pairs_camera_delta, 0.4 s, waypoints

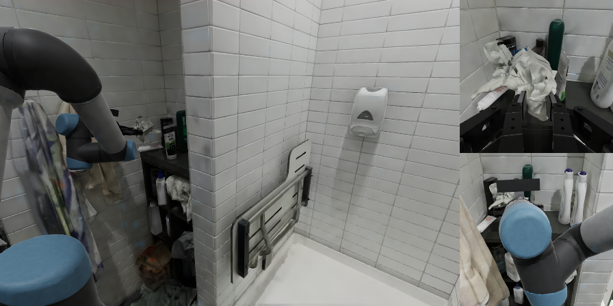R -420 -94 1005, 46 1 89, 88 16 -45, 27. Camera 536, 0 -94 -34

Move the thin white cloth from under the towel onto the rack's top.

position x=+42 y=-13 z=+84 rotation rx=+0.0 ry=-0.5 rz=-0.2 grip=-27
